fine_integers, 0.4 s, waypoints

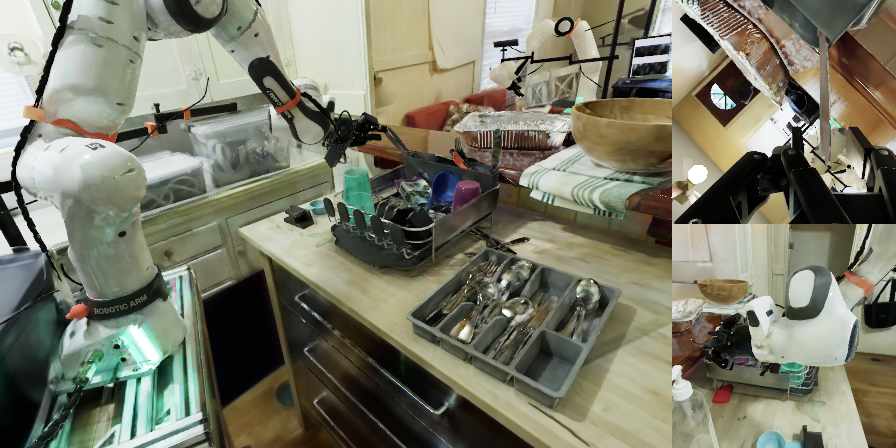R 711 356 234, 96 -4 -26, -16 69 -70, 34. Camera 172 -647 495, 30 84 -44, 92 -38 -10
71123,35593,23414,-7121,17380,-5979,3356

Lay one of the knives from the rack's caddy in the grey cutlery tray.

73453,35620,22162,-7140,17377,-6090,3351
